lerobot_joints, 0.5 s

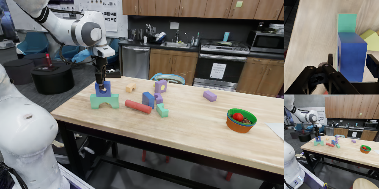R joints -5 -17 18 -143 6 129 67, 429 101 139, 1 0 -100, 85 52 1, 61. Camera -122 -418 494, 78 40 -49, 47 -88 2
{"j1.pos": -4.8, "j2.pos": -17.0, "j3.pos": 17.9, "j4.pos": -143.4, "j5.pos": 5.6, "j6.pos": 128.7, "j7.pos": 67.4, "grip.pos": 69}

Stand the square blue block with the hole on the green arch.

{"j1.pos": -5.2, "j2.pos": -22.0, "j3.pos": 17.1, "j4.pos": -136.0, "j5.pos": 6.2, "j6.pos": 116.1, "j7.pos": 66.4, "grip.pos": 100}
